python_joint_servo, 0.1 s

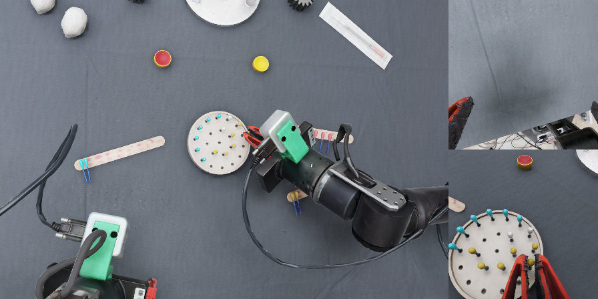R joints 1 147 -53 -84 -63 60, 384 -19 57, 56 53 -64, 69 -72 0, 4. L joints -14 125 -19 38 86 -91, 198 193 122, 11 -23 -97, -23 -95 20, 99. Camera 300 191 719, 9 -24 -97, -3 -97 24
right.servo_j([0.010, 2.562, -0.931, -1.462, -1.095, 1.048])
right.gripper.move(0.004)
left.servo_j([-0.245, 2.174, -0.324, 0.660, 1.508, -1.596])
left.gripper.move(0.099)

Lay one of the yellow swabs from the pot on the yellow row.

right.servo_j([0.094, 2.553, -0.851, -1.314, -1.203, 1.080])
right.gripper.move(0.000)
